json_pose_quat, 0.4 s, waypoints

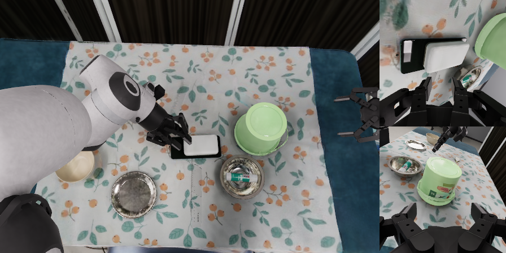R 566 -419 154, 3 89 -46, 95 12 30, 85. L 495 15 85, -30 -65 -70, 29 -76 58, 33. Camera 257 -8 834, 36 0 -93, 4 -100 1
{"right": {"position": [0.566, -0.419, 0.154], "rotation": [0.292, -0.506, -0.688, -0.431], "gripper": 0.085}, "left": {"position": [0.495, 0.015, 0.085], "rotation": [0.333, 0.918, 0.086, -0.197], "gripper": 0.033}}

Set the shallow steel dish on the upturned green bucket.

{"right": {"position": [0.568, -0.424, 0.152], "rotation": [0.293, -0.502, -0.693, -0.426]}, "left": {"position": [0.472, 0.090, 0.076], "rotation": [0.299, 0.908, -0.223, -0.189], "gripper": 0.027}}
